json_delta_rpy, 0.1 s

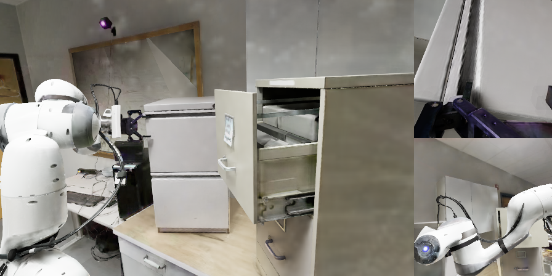R 627 283 577, 85 -51 -14, -24 -13 -96, 87. Camera -166 -561 772, 81 54 -23, 55 -84 -5

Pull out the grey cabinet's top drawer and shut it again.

{"arm": {"position": {"x": -13.3, "y": 0.0, "z": 1.5}}}
